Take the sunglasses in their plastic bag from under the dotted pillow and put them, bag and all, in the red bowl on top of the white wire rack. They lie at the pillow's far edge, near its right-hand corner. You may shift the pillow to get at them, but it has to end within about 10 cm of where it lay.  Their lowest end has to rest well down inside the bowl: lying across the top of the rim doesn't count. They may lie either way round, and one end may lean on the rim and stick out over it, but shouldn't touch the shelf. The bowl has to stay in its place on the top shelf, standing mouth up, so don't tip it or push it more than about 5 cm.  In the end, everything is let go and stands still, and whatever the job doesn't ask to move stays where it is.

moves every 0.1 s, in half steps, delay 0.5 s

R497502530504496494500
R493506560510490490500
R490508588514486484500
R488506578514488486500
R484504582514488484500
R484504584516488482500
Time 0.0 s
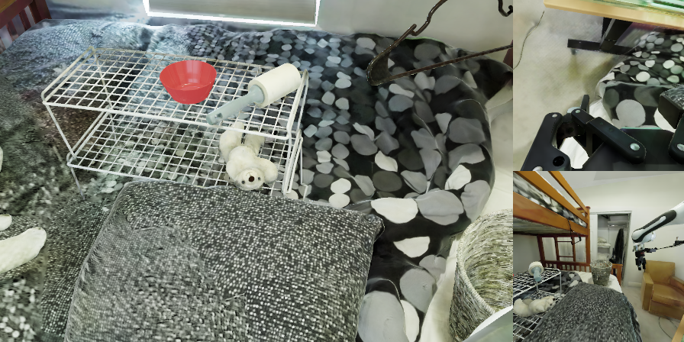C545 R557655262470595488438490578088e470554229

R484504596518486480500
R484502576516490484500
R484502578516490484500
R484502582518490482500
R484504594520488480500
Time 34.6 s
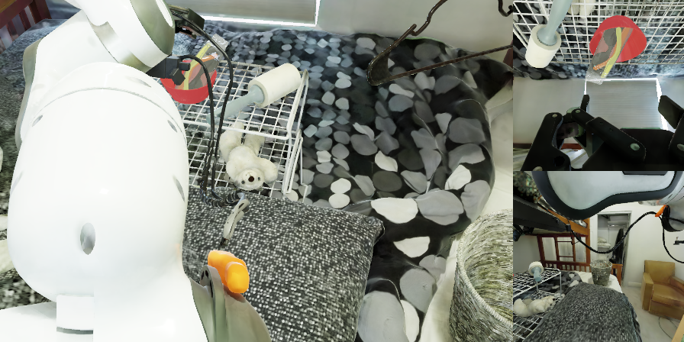C545 R461594435517567572403500523089e475566272

R502494504
R500496504
R500498504
hold
R498502504
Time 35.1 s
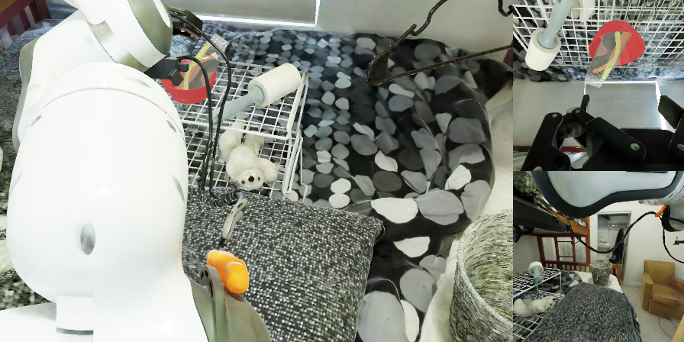C545 R461595434517568571403501523089e475566272

R498502504
R498502504
R498502504
R498502504
R498502504
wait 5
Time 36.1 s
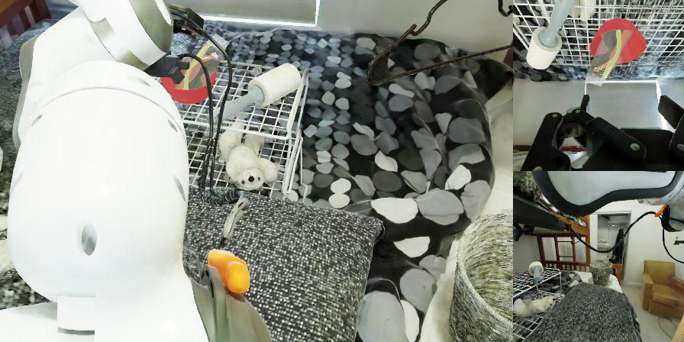C545 R461594434517568571403501523089e475566273

hold
hold
hold
hold
hold
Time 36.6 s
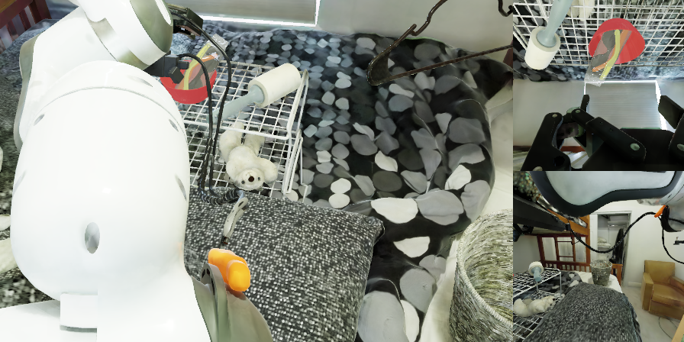C545 R461594435517568571403500523089e475566273

hold
hold
hold
hold
hold
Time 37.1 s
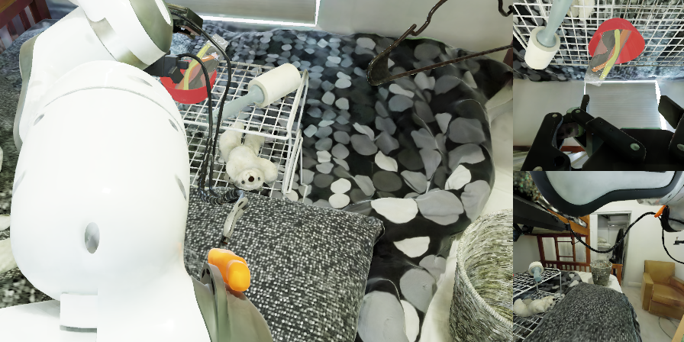C545 R461594435517568571403500523089e475566273

hold
hold
hold
hold
hold
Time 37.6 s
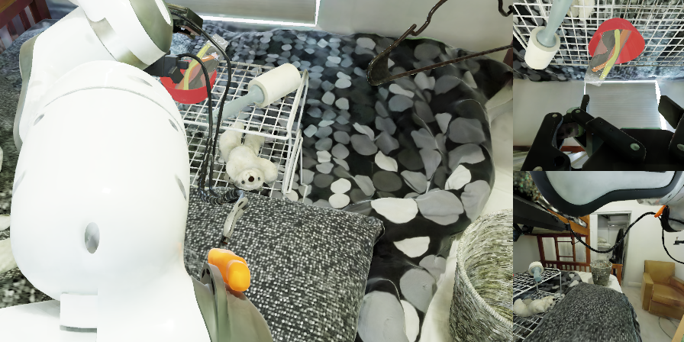C545 R461594435517568571403500523089e475566273

done
